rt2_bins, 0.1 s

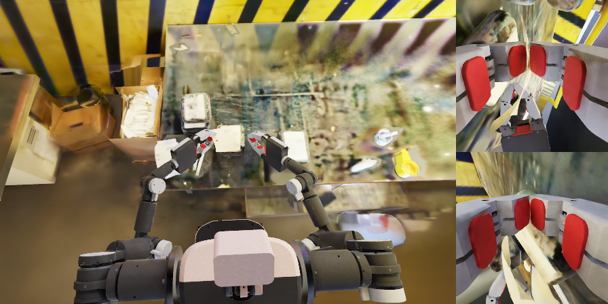R 624 -120 56, 71 51 -48, -55 -3 -84, 12. L 616 73 120, 67 -67 -31, 37 -6 93, 10. Camera 72 30 1251, 36 -2 -93, -5 -100 0

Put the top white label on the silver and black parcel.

0 129 128 128 129 128 127 226 128 126 128 128 128 128 232
